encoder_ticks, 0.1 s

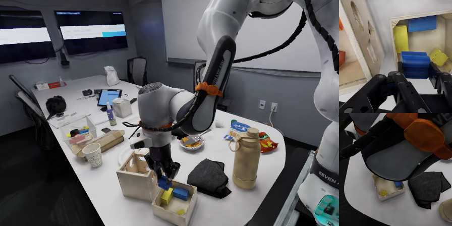R joints -22 33 51 -136 -51 147 -35, 404 271 140, 0 0 -100, -97 -24 0, 40. Camera 32 516 603, 71 -57 -42, -66 -75 -10
1794,2418,2624,506,1464,3726,1648,40

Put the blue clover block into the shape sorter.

1758,2363,2692,568,1588,3616,1625,0
